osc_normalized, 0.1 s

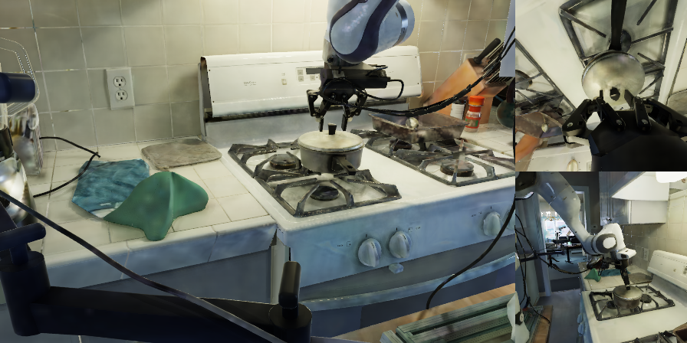R 569 50 116, 24 -8 -97, 30 95 -1, 53. Camera -286 581 395, 86 -34 -37, -37 -93 0

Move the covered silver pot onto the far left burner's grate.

[-0.002, 0.000, 0.045, 0.000, 0.000, 0.000, -0.20]
